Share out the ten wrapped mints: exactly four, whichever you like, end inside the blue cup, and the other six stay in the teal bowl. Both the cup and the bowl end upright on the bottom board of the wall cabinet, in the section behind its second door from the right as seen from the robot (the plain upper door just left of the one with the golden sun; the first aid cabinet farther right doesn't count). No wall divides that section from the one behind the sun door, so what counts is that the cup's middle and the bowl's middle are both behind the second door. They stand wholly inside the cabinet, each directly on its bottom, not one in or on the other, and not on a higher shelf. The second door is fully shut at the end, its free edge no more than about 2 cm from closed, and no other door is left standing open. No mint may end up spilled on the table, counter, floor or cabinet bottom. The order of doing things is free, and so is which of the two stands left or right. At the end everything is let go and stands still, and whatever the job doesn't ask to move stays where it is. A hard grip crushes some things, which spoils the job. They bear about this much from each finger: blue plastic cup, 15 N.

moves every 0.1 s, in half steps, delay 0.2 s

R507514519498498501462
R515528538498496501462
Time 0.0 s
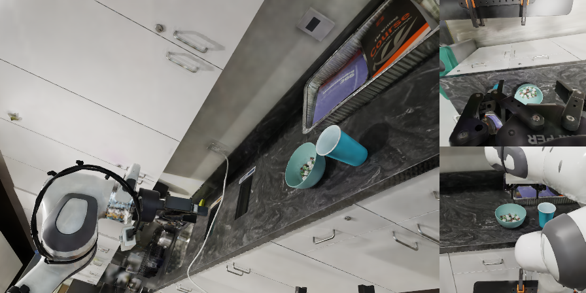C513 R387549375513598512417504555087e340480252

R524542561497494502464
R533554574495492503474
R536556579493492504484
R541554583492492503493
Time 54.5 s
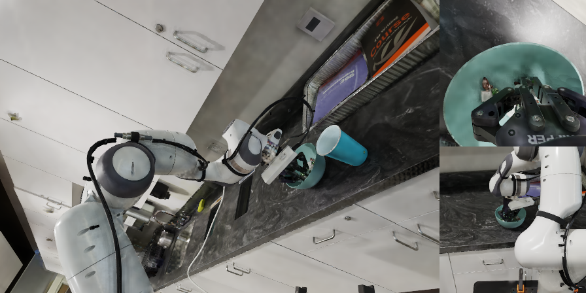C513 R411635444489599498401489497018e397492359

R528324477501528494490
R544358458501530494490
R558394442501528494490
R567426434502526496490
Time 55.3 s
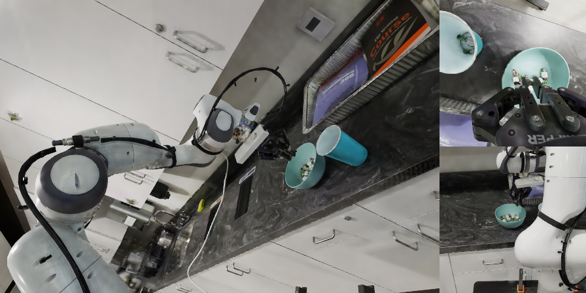C513 R426607439495600498402496519018e393478346

R575466439505522497490
R573464440505520497490
R571466443505520497490
R562466449507518496490
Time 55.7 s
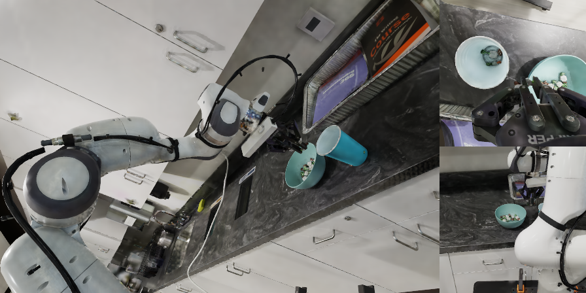C513 R438606431497600497404498529018e395477342

R553468457507516496490
R541470464507514496490
R528470473508510497490
R520480480508508497490
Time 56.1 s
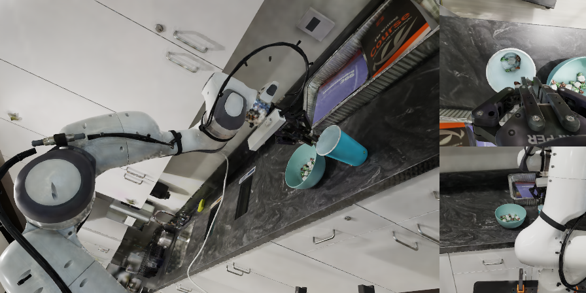C513 R449605424498600497407500536018e396476340

R514486484508506497490
R511492488508506497490
R511494491508506497490
R512496493508506497490
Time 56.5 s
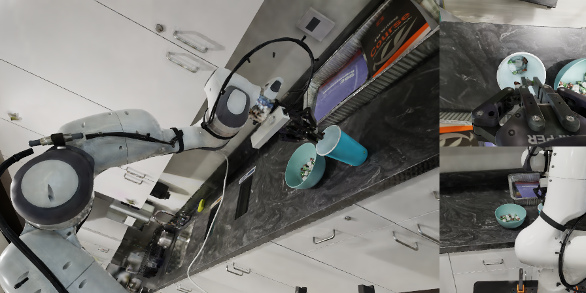C513 R452605421499600497408500539018e397476339

R513500494508504497490
R514502496508504497490
R513500499508504497490
R512494500508504497490
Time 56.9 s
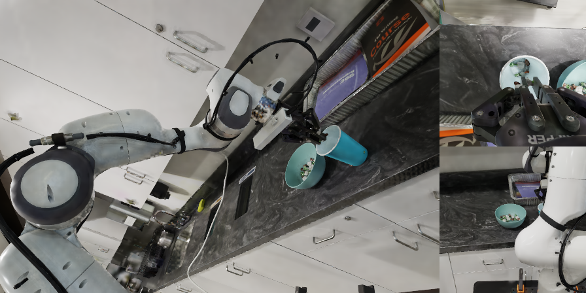C513 R453607419499600496409500540018e397476339

R509490504508502497490
R509486504508502497490
R508486505510502496490
R508486505510502496490
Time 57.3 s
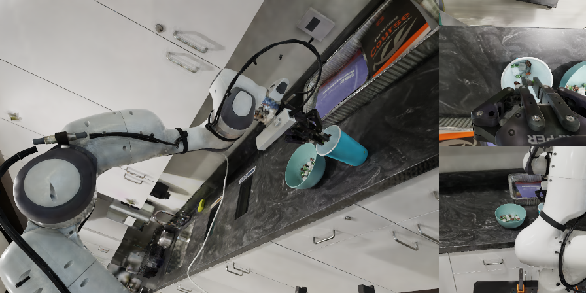C513 R454608418499600496409500541017e398476340

R504486500506502498490
R500488496
R497488495
R495490496
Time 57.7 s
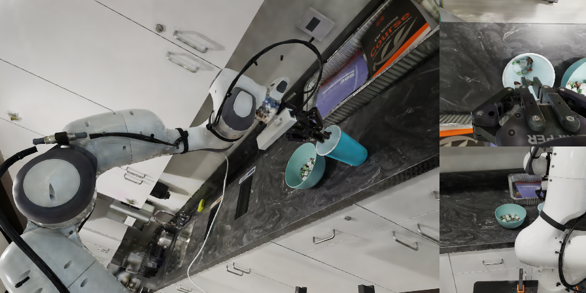C513 R455608420500600499409501542017e398476339

R496492498
R496496498
hold
hold
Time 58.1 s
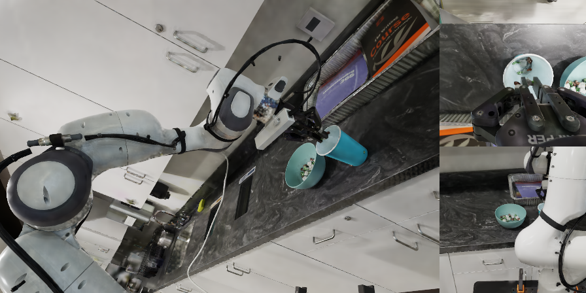C513 R455606419500600500410500543017e397475338

hold
hold
hold
hold
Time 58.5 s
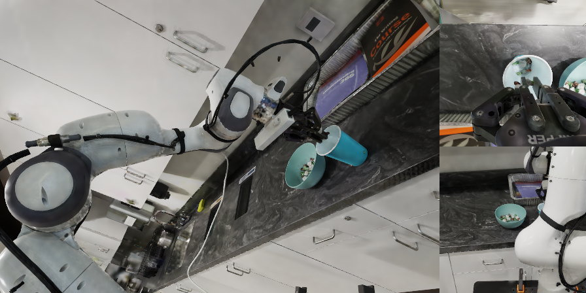C513 R455606419500600500409500542017e397475338

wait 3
R502514503
R503528505
R504540507
R505550508
R505554508
R508554509
R507544507
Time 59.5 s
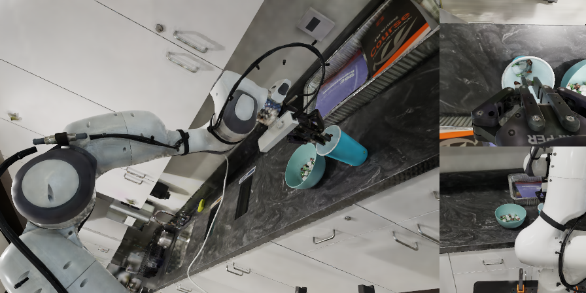C513 R454610419500600499409500542017e398476340

R506536506
R506528506
R505522504
R503516505502500499514
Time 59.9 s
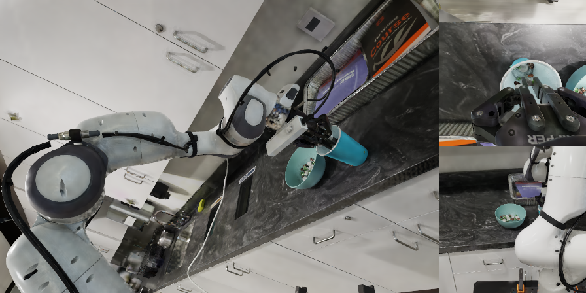C513 R454615418499600499409500542017e400479342

R503512505502500499507
R503510505502500499507
R503510505
R502510503
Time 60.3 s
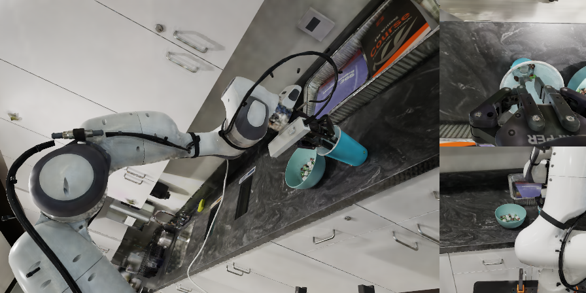C513 R454617419500600500409500542024e400480343

R502508503
R501506502
hold
hold
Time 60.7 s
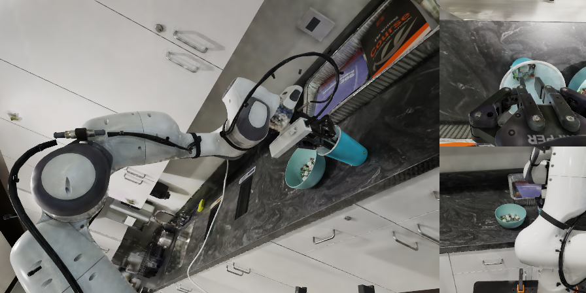C513 R454618419500600500409500542024e401480343

hold
R500486500
R498472497
R498446497
R498420497
R479398508499504503500
R462384519500510507500
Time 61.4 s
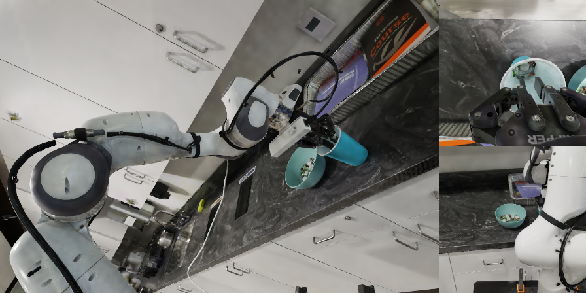C513 R455616420501600501409500542024e400479342

R437412535502516511515
R419444544503522512515
R411476547501524513513
R409494548501526513500
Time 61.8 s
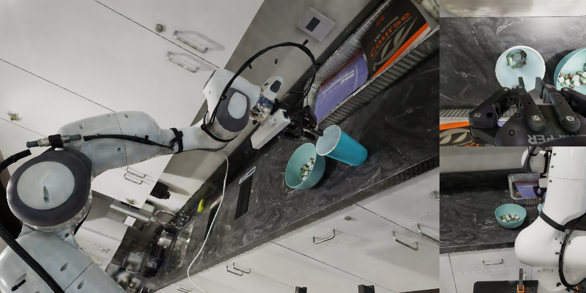C513 R453604423500600503410498544027e396475339

R411498549501526513500
R416500551502528515500
R418502554504528514500
R420502557504528514500
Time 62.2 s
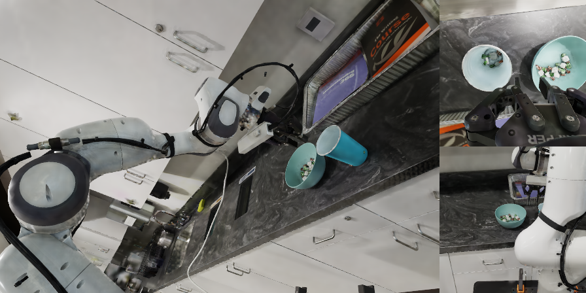C513 R439602433494600507416491554040e393474340

R425504561506528513500
R425504564506528513500
R424506567505528511500
R424508567505528511500
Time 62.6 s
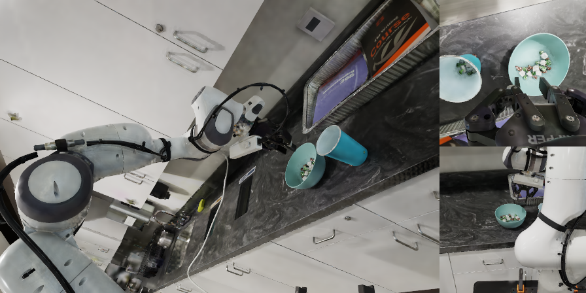C513 R427602441489599511424484563040e391475342

R432524562506524510500
R443538552505522508500
R457546541503518508500
R468544535503516508500
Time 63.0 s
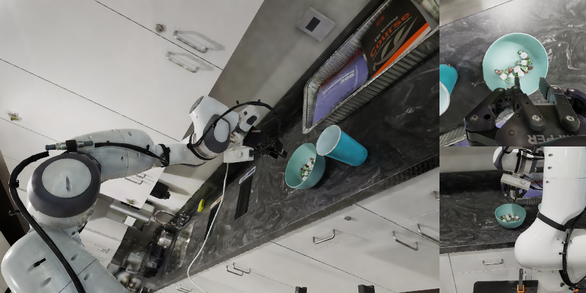C513 R416603449486598516432479570039e389477346

R479530527502512506500
R487526520500510504500
R491522515500508504500
R491522513499506503500
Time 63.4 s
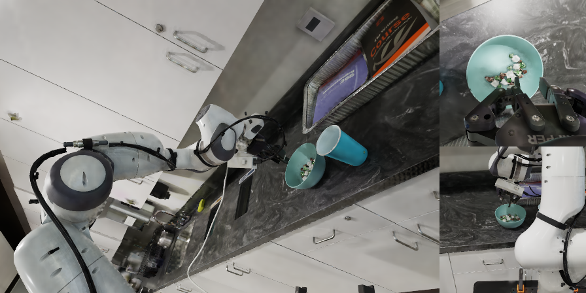C513 R412610453485597518436476573039e390480350

R493520511
R492520510
R492520510
R492520510
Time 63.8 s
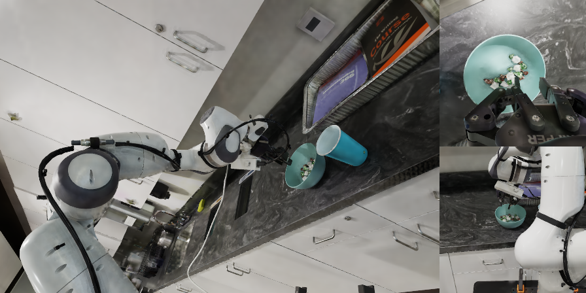C513 R412613453485597518437476574039e391482351

R492516510
R493510511
R493504511
R493500511
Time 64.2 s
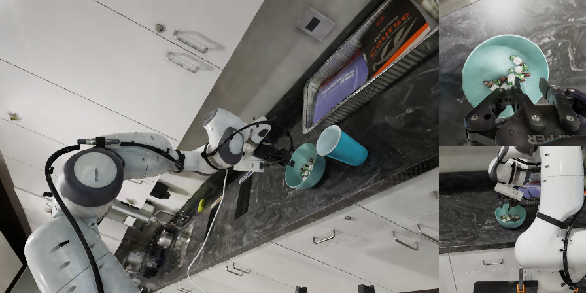C513 R411616453485597518437476574039e391483353

R492498510
R494498509
R493500507
R495500503
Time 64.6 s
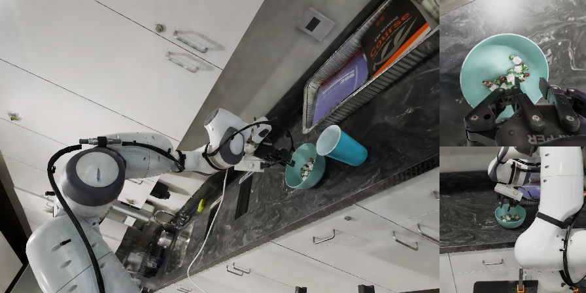C513 R411617454485597518438476575039e391483353

hold
hold
hold
hold
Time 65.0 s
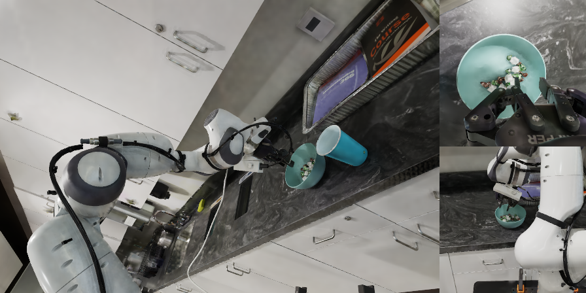C513 R410617455484597519439476575039e391484353

R503522505499500498494
R506544513499500498494
R506568513498500497494
R507578512
R508566509498500494500
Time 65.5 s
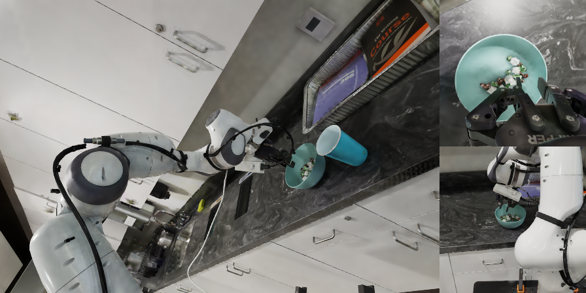C513 R410619455484597518439476576034e392485355

R511558507498500494500
R513546506500498493500
R513532506500498493500
R512528504500498493500
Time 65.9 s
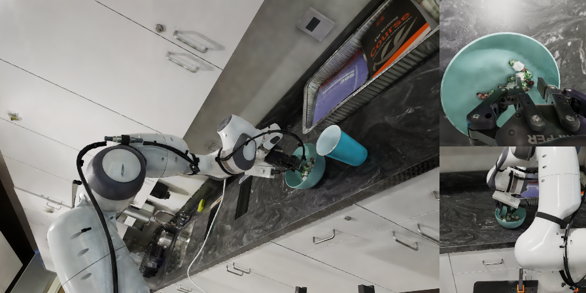C513 R410629456484597517440476576033e393491359

R510524505501498494500
R509518504501498494500
R508518502501498494500
R507518500501498494500
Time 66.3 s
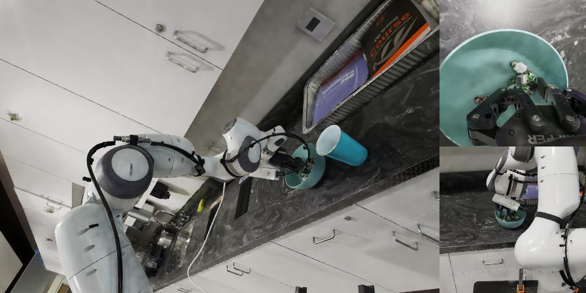C513 R410633456484597517440477576033e394494361

R506518498501498494500
R506516498501498494500
R504518495
R503520493
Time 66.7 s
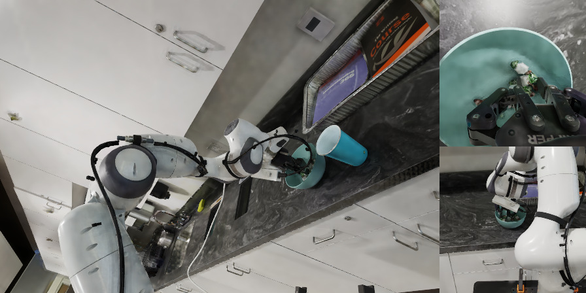C513 R410635457484597518440476577033e394495362

R501518490
R501518487
R501518487
R501518487
R501518487
R501518487
R501518487
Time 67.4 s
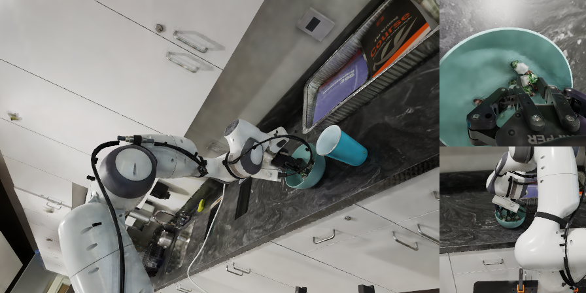C513 R410635457485597518440476576033e394495362

R500518486
R500518486
R500518486
R500518486
R500518486
R500518486
R500518486
R500518486
R502506480
R503496475
R506474472
R510450470
R523416469491496494500
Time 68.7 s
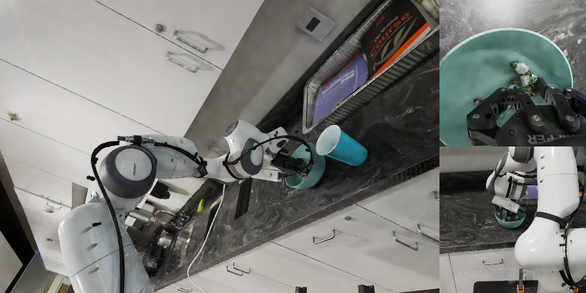C513 R410635457485597519440476576033e394495362

R536384470486496490500
R546362468478498483516
R552352470472498478516
R546366476470500479514
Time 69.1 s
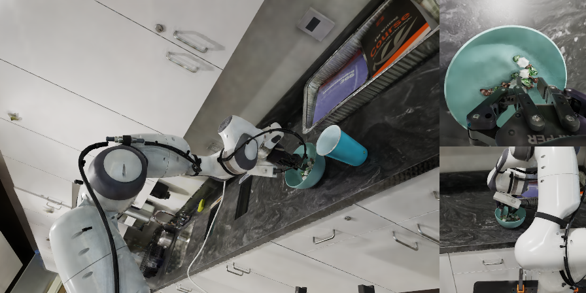C513 R413627456488598516439480576035e392491359

R541384479473500479505
R529424482480500487500
R520458483487500491500
R514480484492500495500
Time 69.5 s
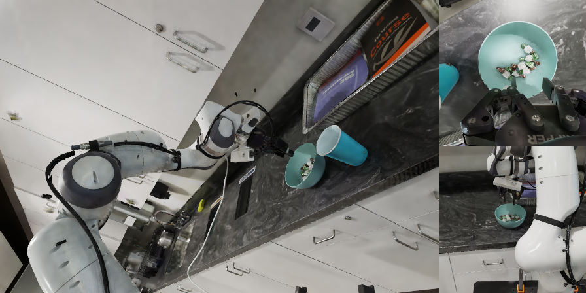C513 R419609454497600505437495577050e387484355

R511488484493500497500
R508488483493500497500
R506488484493500497500
R505488490
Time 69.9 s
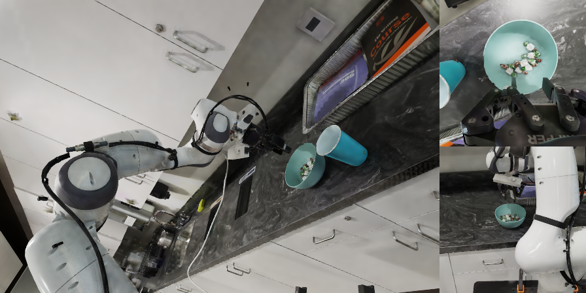C513 R421607454499600502437498578050e386483355

R503486493
R501488494
R501492497
R499496498
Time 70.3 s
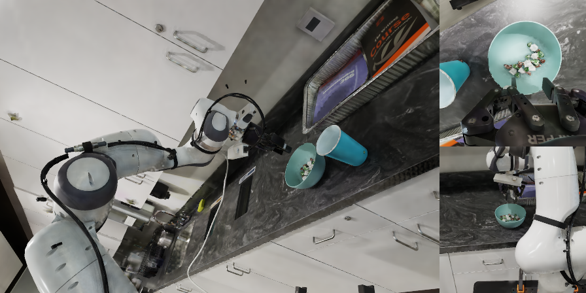C513 R421606453500600500437500578050e385483354

hold
hold
hold
hold
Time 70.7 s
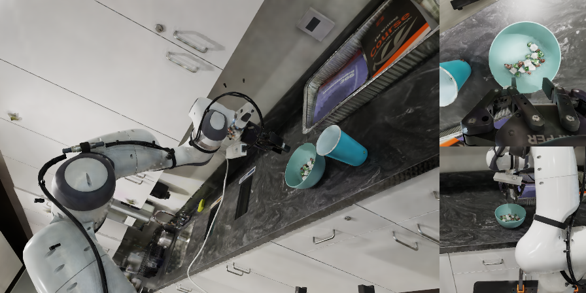C513 R421605453500600500437500578050e385482354

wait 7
R493504500503484505488
R483508499506468510488
R476512499507454515490
R471512499510448520500
R471510502514446522500
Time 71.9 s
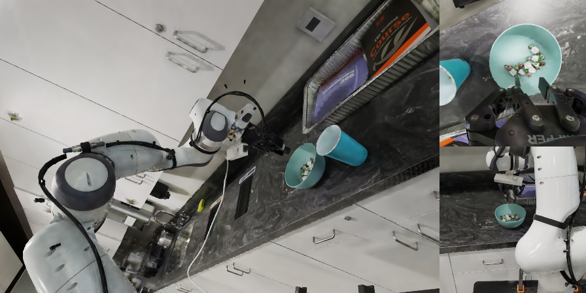C513 R421606452500600499433501574038e385482354

R471510502514446522500
R472510504514444522500
R470510505514444522500
R469512508515444524500
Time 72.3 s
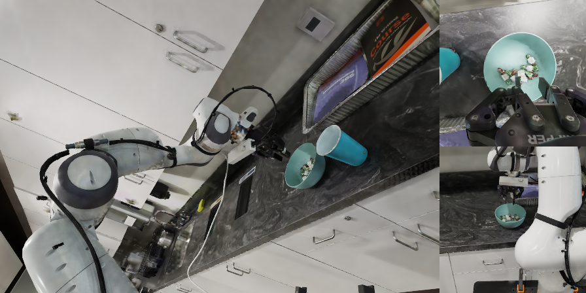C513 R416608450491600500415492552038e389482353

R468514506513444525500
R468518506513444525500
R469520508512444526500
R477516512510460520500
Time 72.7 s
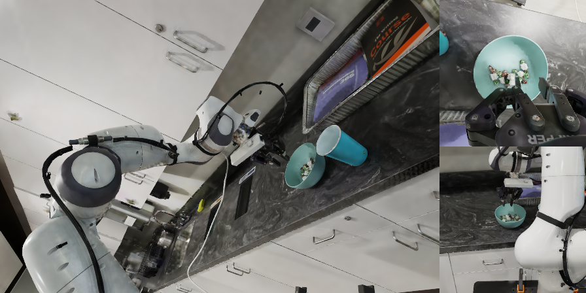C513 R412609449482598501405483526038e392483352

R485518517508474516500
R488518519509482514500
R490518521507486512500
R491518520507488512500
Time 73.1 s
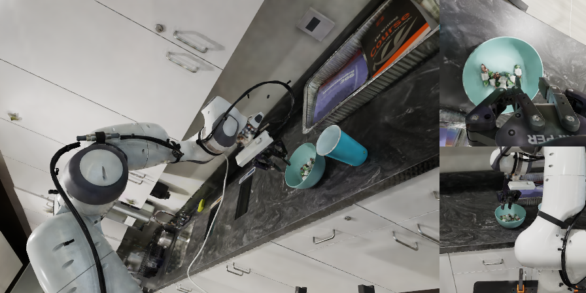C513 R409612448477597499403477507038e395484352

R495520522507490512500
R495520522507490512500
R496516524507492512500
R498510523506494510500
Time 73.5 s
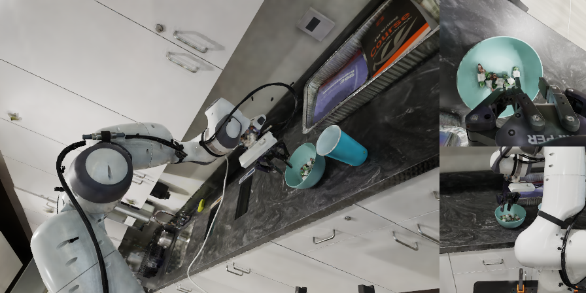C513 R408615447475597498403475501038e396485353

R499506524506496510500
R499502524506498510500
R498500523506498510500
R499500522505498508500
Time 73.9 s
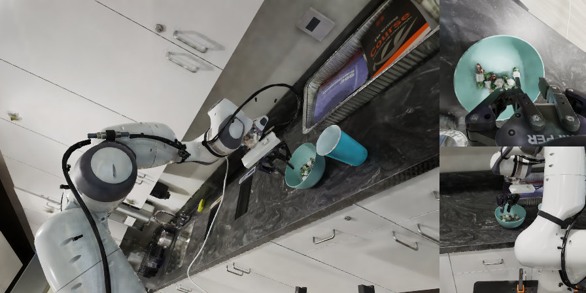C513 R407617447474597497403474499038e397487354

R501500516504498507500
R500502512
R499502506
hold
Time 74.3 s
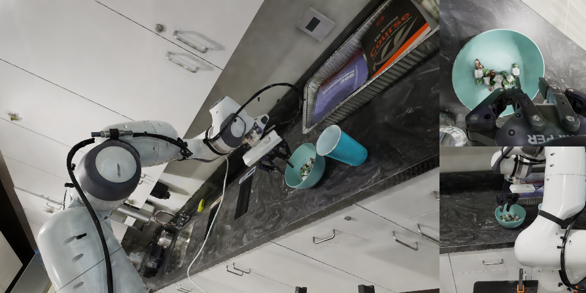C513 R408616449472596499404472498038e398488354

hold
hold
hold
hold
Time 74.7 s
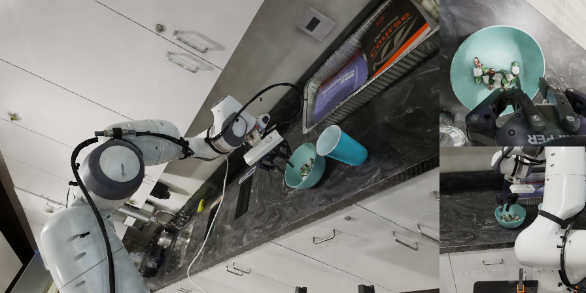C513 R407617450470595499405470497038e399489355

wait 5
R502520503501502502493
R505540511502502503493
R505564511502502503495
R506580513
R508570516
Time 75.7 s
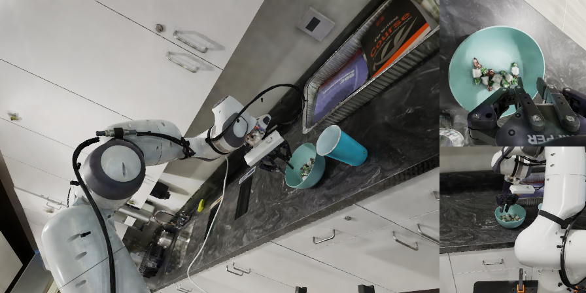C513 R407618450469595499405469498031e399490355

R509564518506502501500
R509554518507502500500
R512542519506502498500
R508538516506500498500
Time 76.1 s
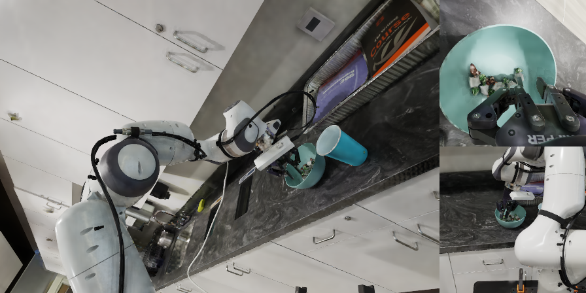C513 R406627450468595498405468498031e401495358

R505534516
R505528516
R504526514
R501526513
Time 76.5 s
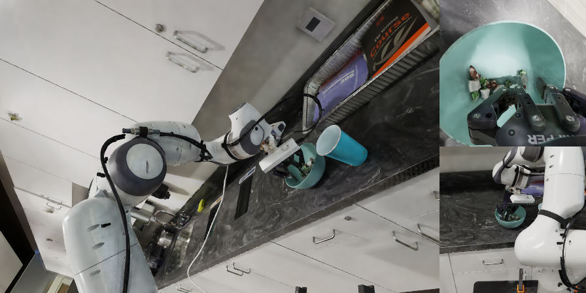C513 R406632450467594499406467498031e402497359

R501524513
R500524512
R499524513
R499522513
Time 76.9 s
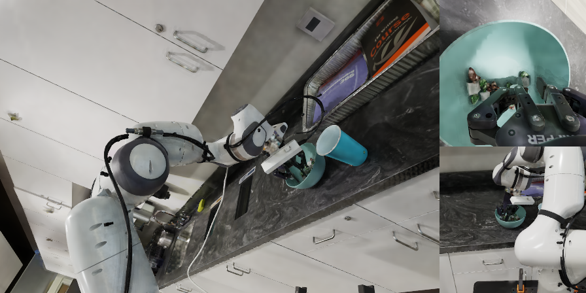C513 R406633450467594499406467498031e403498360

R496520512
R498518511
R498514511
R499512510
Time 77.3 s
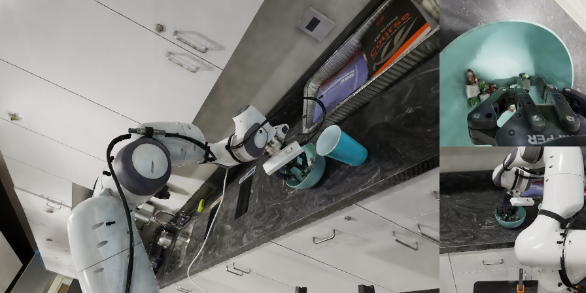C513 R406635449467594499406467498031e403499360

R499512510
R499512510
R499512510
R498510508
R498508504
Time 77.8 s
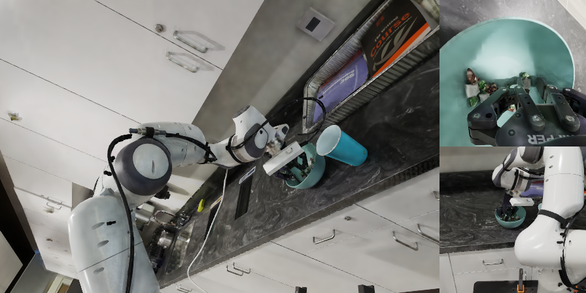C513 R406635450467595500406467498031e403499360

R500506500
R501502497
hold
hold
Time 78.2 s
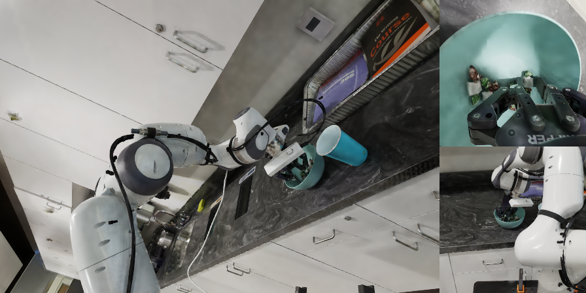C513 R406636451468595501405468497031e403500361

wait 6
R501502497499500498469
R501502497499500498469
R500502496499500498471
R496500498498500501481
